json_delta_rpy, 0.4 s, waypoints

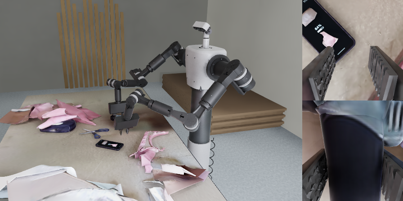R 582 -219 37, 0 1 -100, -100 -6 -1, 40. L 634 146 114, 5 -46 -88, -99 -11 0, 35. Camera 985 1618 874, -32 -88 -34, -94 34 0

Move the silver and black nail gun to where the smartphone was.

{"right": {"position": {"x": -0.6, "y": 0.1, "z": -7.5}, "rotation": {"roll": -0.2, "pitch": -0.1, "yaw": 0.4}, "grip": 0.00}, "left": {"position": {"x": 0.4, "y": 1.0, "z": -2.4}, "rotation": {"roll": -0.2, "pitch": 0.2, "yaw": -0.2}}}
